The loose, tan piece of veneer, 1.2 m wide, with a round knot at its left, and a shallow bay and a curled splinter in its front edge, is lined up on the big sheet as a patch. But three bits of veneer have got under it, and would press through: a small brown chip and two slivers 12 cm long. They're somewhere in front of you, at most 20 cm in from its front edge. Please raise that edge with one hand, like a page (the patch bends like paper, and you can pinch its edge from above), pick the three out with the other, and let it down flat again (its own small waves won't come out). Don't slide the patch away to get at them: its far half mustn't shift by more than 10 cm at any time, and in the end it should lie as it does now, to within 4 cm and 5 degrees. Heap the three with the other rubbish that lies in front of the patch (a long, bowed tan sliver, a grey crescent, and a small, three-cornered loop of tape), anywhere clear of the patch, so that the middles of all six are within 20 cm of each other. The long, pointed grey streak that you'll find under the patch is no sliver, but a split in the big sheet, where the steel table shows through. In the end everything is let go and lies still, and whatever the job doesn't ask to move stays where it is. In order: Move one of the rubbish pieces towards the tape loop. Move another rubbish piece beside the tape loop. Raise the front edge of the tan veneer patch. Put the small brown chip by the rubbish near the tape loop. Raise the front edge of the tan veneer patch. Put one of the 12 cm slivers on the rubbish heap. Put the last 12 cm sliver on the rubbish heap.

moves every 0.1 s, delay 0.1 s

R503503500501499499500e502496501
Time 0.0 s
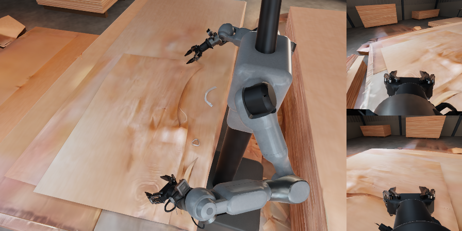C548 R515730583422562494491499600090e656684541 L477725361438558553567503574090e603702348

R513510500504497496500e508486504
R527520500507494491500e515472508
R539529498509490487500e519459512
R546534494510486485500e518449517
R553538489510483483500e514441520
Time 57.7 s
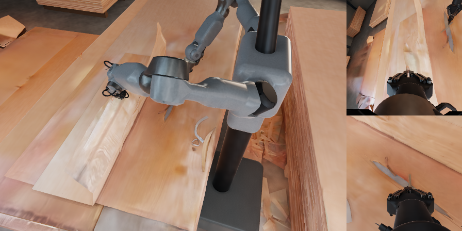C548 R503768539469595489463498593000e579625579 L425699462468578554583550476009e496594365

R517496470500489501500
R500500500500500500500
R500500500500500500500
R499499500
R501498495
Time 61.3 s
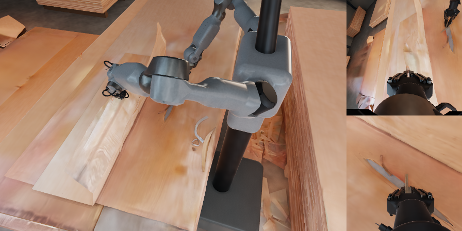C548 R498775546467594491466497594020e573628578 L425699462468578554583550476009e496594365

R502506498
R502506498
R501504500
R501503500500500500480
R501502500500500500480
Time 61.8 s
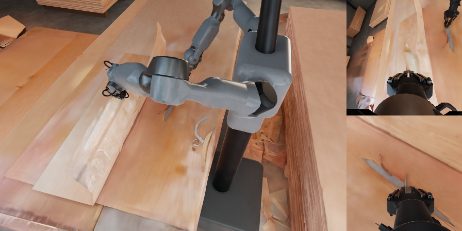C548 R498777545467594491466497594012e572629578 L425699462468578554583550476009e496594365

R502502500500499499488
R502501500500499499489
R502501500500500500489
R502501500500500500489
R502501500
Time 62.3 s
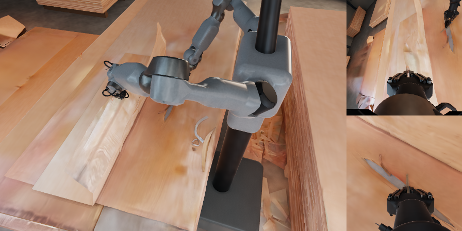C548 R498777545467594491466497594011e573629578 L425699462468578554583550476009e496594365

R502501499
R502501499
R502501500
R502501500
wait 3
R502493498
R503485497
R507473483500498501490
R511465470500495502490
R514475463499491502490
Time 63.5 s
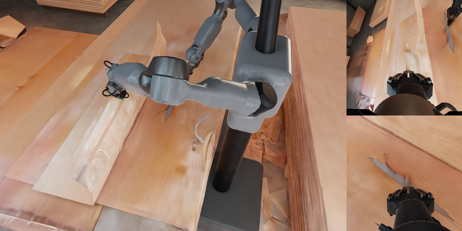C548 R504770539470595490462498593011e576627579 L425699462468578554583550476009e496594365

R512487467499489502490
R514494469500488501490
R507496480500493501490
R507497480500492501490
R510497474500489501490
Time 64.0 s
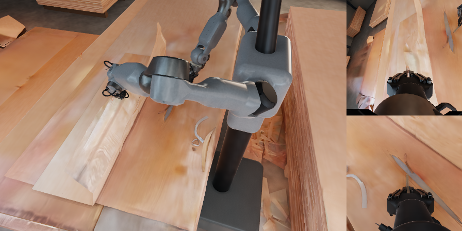C548 R511767526471594485447497585011e578624579 L425699462468578554583550476009e496594365

R515497467499488500490
R508498478500493501490
R509498478500492501490
R513498472500489501490
R517498466499488500490
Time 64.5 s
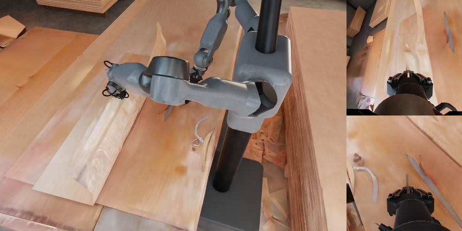C548 R519767512474594480433497574011e574624578 L425699462468578554583550476009e496594365

R510499478499492500490
R509499479500492501490
R512499473500490501490
R517498465500488500490
R508498477500492501490
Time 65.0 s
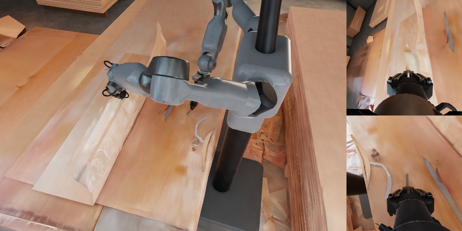C548 R527767499479595476421498562011e566625575 L425699462468578554583550476009e496594365

R508498476499491501490
R511498472500489501490
R515497465500487501490
R509498475499491501490
R510499476499492501490
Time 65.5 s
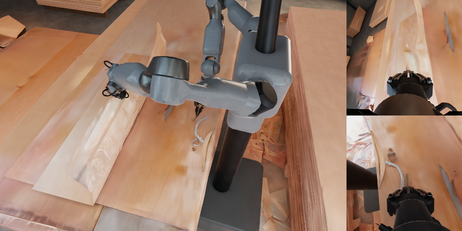C548 R534767487483595472412498547011e557627571 L425699462468578554583550476009e496594365

R512500471499489501490
R517500464499487500490
R508499478500492501490
R506508480499495501490e477511484
R506516481499496501490e474518482
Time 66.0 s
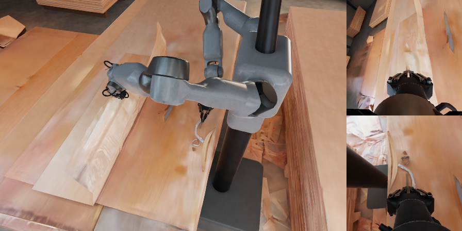C548 R540769476486594470406498535011e547631565 L425699462468578554583550476009e496594365

R509518481500496500490
R507515484500497500490
R501507489
R497506495
R494507498
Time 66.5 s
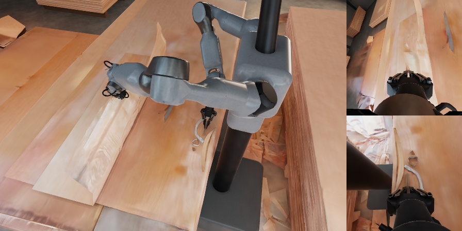C548 R545775470489595470405499530011e540639560 L425699462468578554583550476009e496594365

R494506498
R495503498
R494500498500500501514
R494499498500500501511e495497496
R494497498499500501509
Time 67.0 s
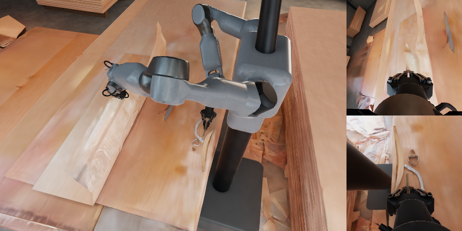C548 R546777470490595470405499530018e539639559 L425699462468578554583550476009e496594365

R492497499
R492489500
R493482500
R494486499
R494494498
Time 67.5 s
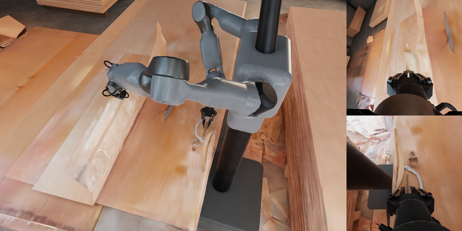C548 R545773470489595469405499530021e539637559 L425699462468578554583550476009e496594365

R494498498
R495498498
R494498499
R495498499
R496498499
R497499499
R498499499
